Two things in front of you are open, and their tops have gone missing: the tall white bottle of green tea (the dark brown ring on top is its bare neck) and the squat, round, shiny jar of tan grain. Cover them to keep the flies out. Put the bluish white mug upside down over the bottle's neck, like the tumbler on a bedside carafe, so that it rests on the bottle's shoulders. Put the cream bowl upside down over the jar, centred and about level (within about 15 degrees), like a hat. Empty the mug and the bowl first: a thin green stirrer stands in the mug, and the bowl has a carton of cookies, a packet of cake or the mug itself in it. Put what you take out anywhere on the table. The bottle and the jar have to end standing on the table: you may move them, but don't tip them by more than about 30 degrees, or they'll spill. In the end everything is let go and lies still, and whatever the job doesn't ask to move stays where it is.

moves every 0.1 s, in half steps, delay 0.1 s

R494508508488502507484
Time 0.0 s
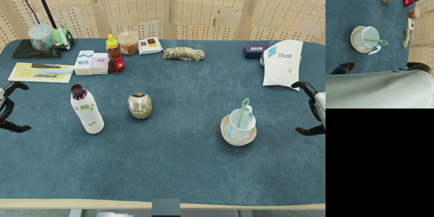C555 R584617331456572554485435574100e619562250 L407625338554572544489454588096e380554262

R489514517475502513484
R479522527459504520474
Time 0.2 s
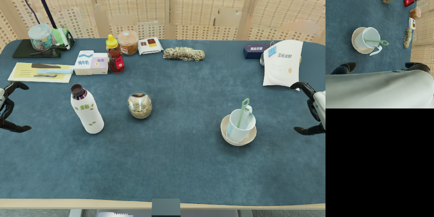C555 R583619332452574548489441580087e619558252 L407625338554572544489454588096e380554262

R476528535449504525480
R470530540445504527473
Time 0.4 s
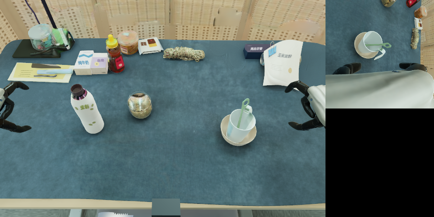C555 R581622335446576535495456590065e619551257 L407625338554572544489454588096e380554262

R472532542441506527481
R468532542442506529489
